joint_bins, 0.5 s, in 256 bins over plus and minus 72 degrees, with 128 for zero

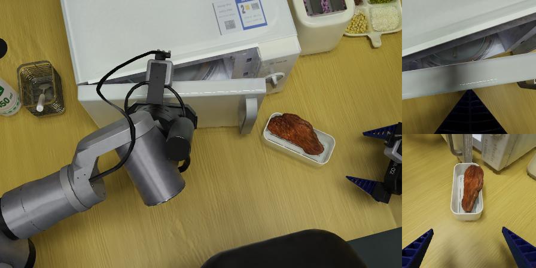R joints 20 -84 19 -99 21 -32 -25, 276 -345 98, 50 61 -62, 78 -63 0, 102. L joints -67 41 -55 -113 42 85 29, 445 21 215, 54 -20 -82, -34 -94 0, 0. Camera 144 34 1124, 25 -7 -97, -25 -97 0

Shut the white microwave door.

128 128 128 128 128 128 128 255 125 122 128 136 127 129 125 0
